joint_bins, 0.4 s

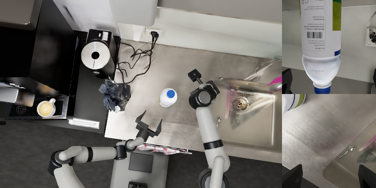R joints -92 20 -72 -50 23 69 -72, 552 -209 452, 6 0 -100, 65 -76 4, 61. L joints -63 42 -105 -114 -121 28 -54, 430 -12 311, 90 -34 -26, 35 94 0, 90. Camera 350 40 1465, 16 2 -99, 15 -99 0

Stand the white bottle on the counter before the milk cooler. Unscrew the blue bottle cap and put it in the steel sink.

121 107 125 131 123 128 115 175 126 113 125 144 126 138 128 255
